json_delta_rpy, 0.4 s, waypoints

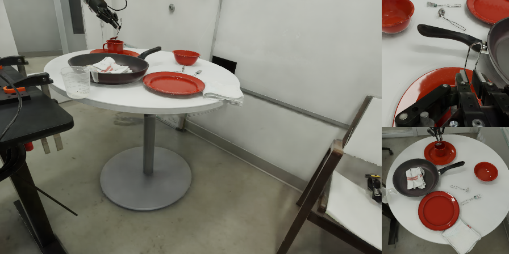R 671 265 162, 25 -76 -59, -94 -33 2, 13. Camera 26 -760 307, 69 51 -51, 65 -75 13

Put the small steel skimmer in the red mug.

{"arm": {"position": {"x": 7.0, "y": 3.9, "z": -32.5}, "rotation": {"roll": 0.7, "pitch": -0.9, "yaw": 0.4}, "grip": 0.00}}
